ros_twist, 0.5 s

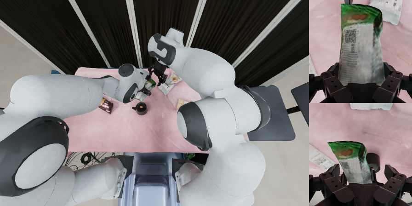R 579 11 178, -35 35 -87, -70 -71 0, 85. L 521 83 129, 20 -11 -97, -52 -86 -1, 78. Camera 142 -28 851, 37 3 -93, 6 -100 -1

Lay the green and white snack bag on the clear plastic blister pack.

right_twist: {linear: {x: 0.023, y: -0.036, z: 0.017}, angular: {x: -0.10, y: -0.06, z: -0.43}}
right_gripper: {position: 0.085}
left_twist: {linear: {x: 0.039, y: 0.136, z: -0.017}, angular: {x: -0.04, y: -0.08, z: 0.23}}
left_gripper: {position: 0.078}
